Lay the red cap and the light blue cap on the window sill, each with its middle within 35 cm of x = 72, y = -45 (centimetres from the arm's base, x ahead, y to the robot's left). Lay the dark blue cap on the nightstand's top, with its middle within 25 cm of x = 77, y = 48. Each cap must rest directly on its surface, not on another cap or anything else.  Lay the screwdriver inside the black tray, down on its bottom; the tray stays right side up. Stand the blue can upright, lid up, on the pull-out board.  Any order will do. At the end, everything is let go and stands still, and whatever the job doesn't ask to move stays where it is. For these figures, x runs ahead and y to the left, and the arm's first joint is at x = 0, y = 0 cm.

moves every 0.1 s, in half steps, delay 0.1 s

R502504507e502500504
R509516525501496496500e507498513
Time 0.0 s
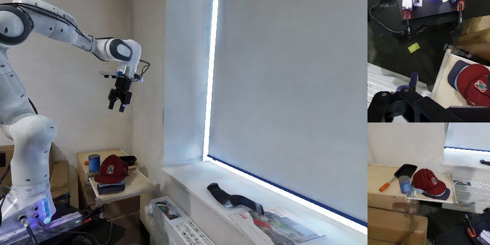C507 R419523495476596483423492563086e359453415

R516534554503492490500e513496528
R525558588507484485500e521494547
R528582616508478481500e530492569
R527604641507470478500e537494585
R523622658509464476500e543498600
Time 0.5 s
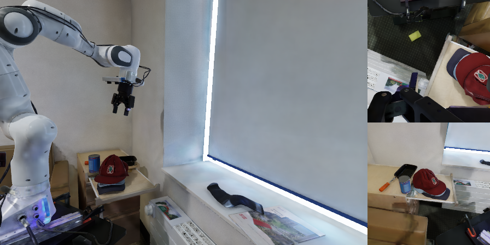C507 R422530508484598487419495558086e362452421

R512634672511460476500e546502610
R496644683516454477500e548510617
R476650685520452480500e547516618
R453652682524450483500e545524617
R432648673526450487500e542530615
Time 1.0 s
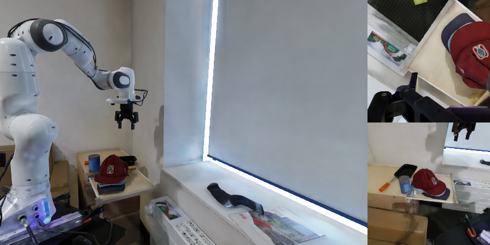C507 R420556542500600496407502537086e370453440

R414642661526450490500e539536609
R400630643527452495500e535538601
R395616623527456498500e529540592
R398600603526462500500e525538578
R410580582523468500500e520534565
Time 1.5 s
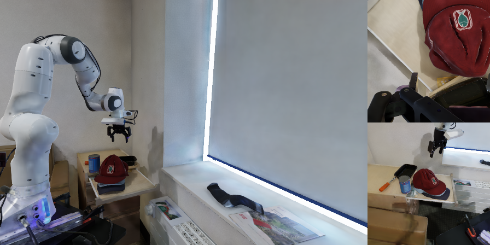C507 R400581571502599514400501510086e376459459

R427558560517474501500e516528548
R452536538513482500500e511520531
R478516521508488499500e506510515
R496504512504492498500
R503496505502494497500
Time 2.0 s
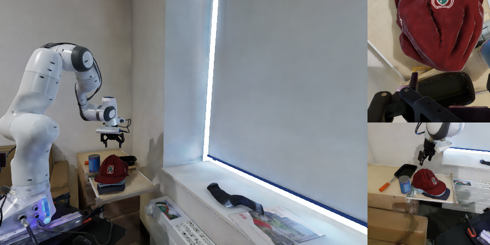C507 R388592580498597523400499498086e378464468

R505496504502494497500
R505496504502494497500
R505496504502494497500
R503496502
R504498501
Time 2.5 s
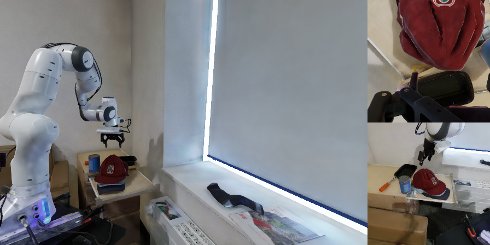C507 R388592581499597524400499496086e378464468

hold
hold
hold
hold
hold
hold
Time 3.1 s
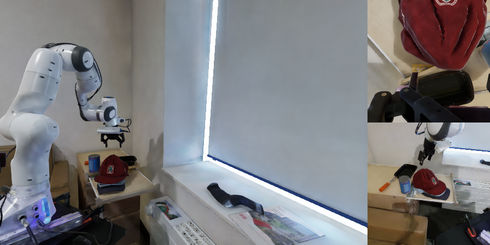C507 R388591581499597524400500495086e378464468

hold
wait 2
R495512503500500500492
R492526507501500498492
R490548513503498500481
R485568516503500500487
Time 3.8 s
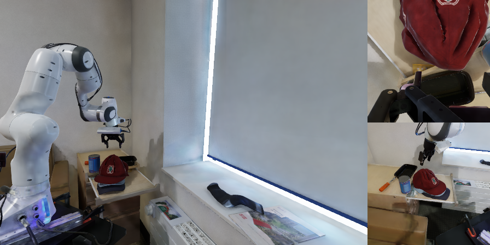C507 R389592581499597524400501494077e379465469

R485576516502500501489
R488574516
R493560515
R498546516
R499530517501506498500
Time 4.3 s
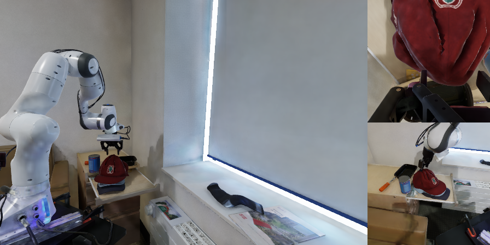C507 R387603582498597525400500491065e381469475

R499522517500506497500
R500514516500506497460
R499510514500506500460
R500508513500508500460
R501508511500508500460
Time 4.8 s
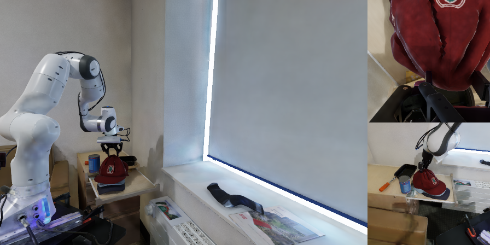C507 R387606583499597526400501491049e381471477

R501508511500506500460
R500508510500506500465
R500508510500506500474
R499506507500504500483
R499506504500502500483
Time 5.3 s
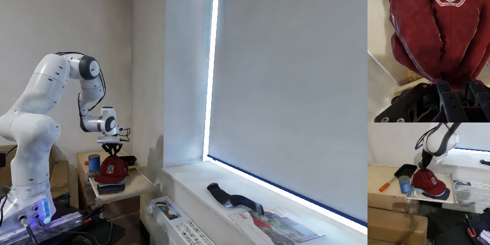C507 R387606583500597526400501493017e381471478

R500506503500500500483
R499506502
R500506500
R500504500
R500504500
R500488500
R500470500
R501434498
R500400497
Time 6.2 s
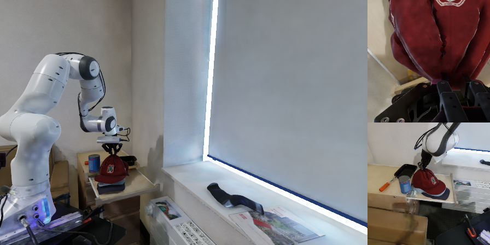C507 R387606585500596527400502494017e380471477

R499366489
R498340480
R497346472494498501490
R496362466494496501490
R496398463493494502490
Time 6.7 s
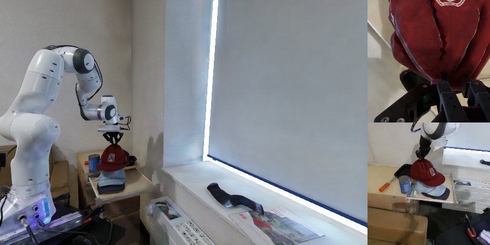C507 R387586588501596528400502496017e378465470

R494426465493494502490
R495452468493494502490
R495464471493494502490
R494474472493494502490
R494476472495494503490
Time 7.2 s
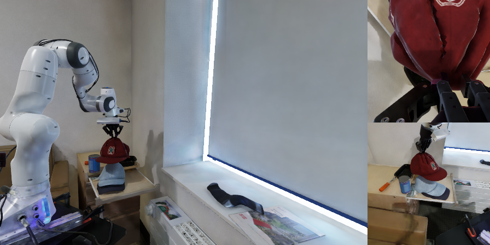C507 R387576587502596528400503497017e375461464

R493478474495494503490
R493478474495494503490
R493478474495494503490
R493478474495494503490
R496478476496494502490
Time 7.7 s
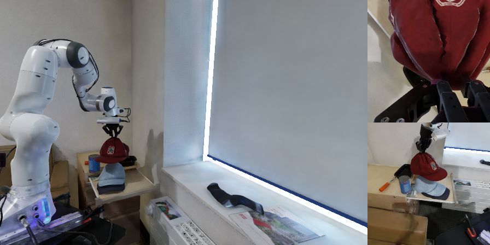C507 R387576587500596527400501496017e375461464

R498484480
R498494486
R499502489
R499508492
R500508497
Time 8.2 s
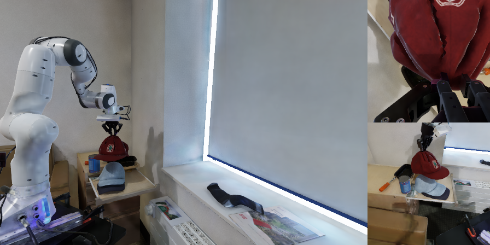C507 R387572584499597525400501494017e374460461

R502504501
R502500504
R501498506
R501498506
R501498506
R501498506
R501498506
R501500506
hold
